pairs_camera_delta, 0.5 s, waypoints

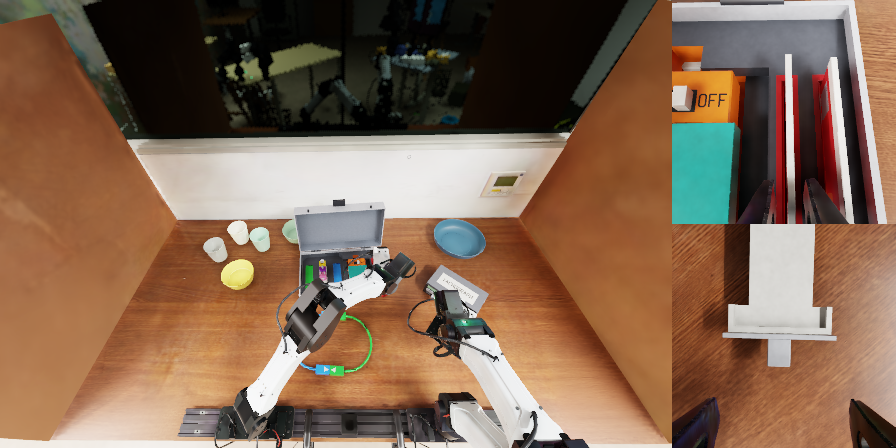R 327 333 765, 28 42 86, 75 47 -47, 58. L 149 175 953, -3 -2 100, 100 -7 3, 15. Camera 878, -2 -68 -74

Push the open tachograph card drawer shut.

R: position x=+3 y=+4 z=+16 rotation rx=+0.3 ry=+0.5 rz=+0.5 grip=-19 | L: rotation rx=+0.1 ry=+0.1 rz=-0.1 grip=-1
